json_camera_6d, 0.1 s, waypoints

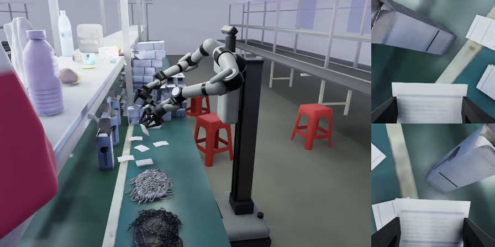R -297 -116 1821, -46 81 -37, -87 -49 -1, 52. L -211 5 1484, -77 63 13, 47 42 77, 51. Base. Camera 733, 0 -94 -34
{"right": {"position": [-0.297, -0.116, 1.821], "rotation": [0.189, -0.315, -0.930, -0.869, -0.495, -0.009], "gripper": 0.052}, "left": {"position": [-0.211, 0.005, 1.484], "rotation": [-0.432, -0.654, 0.621, 0.473, 0.421, 0.774], "gripper": 0.051}, "base": [0.000, 0.000, 0.000]}

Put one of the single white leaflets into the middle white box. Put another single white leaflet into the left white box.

{"right": {"position": [-0.304, -0.124, 1.818], "rotation": [0.155, -0.353, -0.923, -0.872, -0.489, 0.040], "gripper": 0.046}, "left": {"position": [-0.219, 0.000, 1.474], "rotation": [-0.470, -0.724, 0.505, 0.381, 0.350, 0.856], "gripper": 0.046}, "base": [0.000, 0.000, 0.000]}
